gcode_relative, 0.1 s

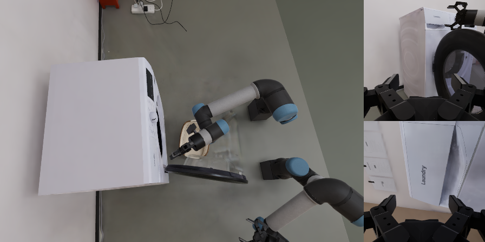R 758 148 795, 90 42 14, 15 1 -99, 85. L 453 515 616, 83 -56 -3, -56 -83 0, 85. Camera 728 265 1712, -3 -29 -96, -99 11 0

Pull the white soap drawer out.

T1 G91 G1 X0.0 Y0.0 Z0.0 A0.0 B0.0 C0.0 S84.9
